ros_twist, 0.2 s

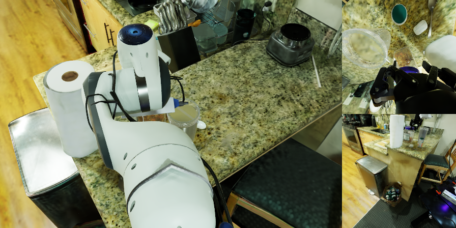R 738 53 161, 28 2 -96, -6 100 0, 87. Camera 155 9 824, 64 -4 -77, -7 -100 -1

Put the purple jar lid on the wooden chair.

twist: {linear: {x: 0.027, y: 0.000, z: -0.012}, angular: {x: 0.01, y: 0.03, z: 0.01}}
gripper: {position: 0.088}
